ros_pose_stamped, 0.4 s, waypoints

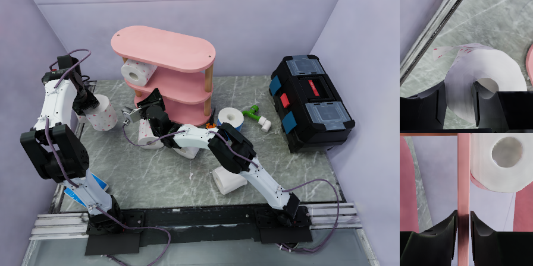R 473 169 185, 94 35 0, 0 0 100, 16. L 397 429 177, 37 34 -86, 67 -74 -1, 32. Camera -155 12 860, 53 -3 -85, -4 -100 1
right_pose: {position: {x: 0.4729, y: 0.1693, z: 0.1850}, orientation: {x: 0.405, y: 0.581, z: 0.579, w: 0.404}}
right_gripper: {position: 0.0162}
left_pose: {position: {x: 0.3967, y: 0.4290, z: 0.1770}, orientation: {x: -0.901, y: -0.347, z: -0.243, w: 0.096}}
left_gripper: {position: 0.0317}

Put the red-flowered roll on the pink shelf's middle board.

right_pose: {position: {x: 0.4778, y: 0.1709, z: 0.1840}, orientation: {x: 0.395, y: 0.589, z: 0.582, w: 0.398}}
right_gripper: {position: 0.0000}
left_pose: {position: {x: 0.3966, y: 0.4290, z: 0.1768}, orientation: {x: -0.900, y: -0.348, z: -0.243, w: 0.096}}
left_gripper: {position: 0.0000}
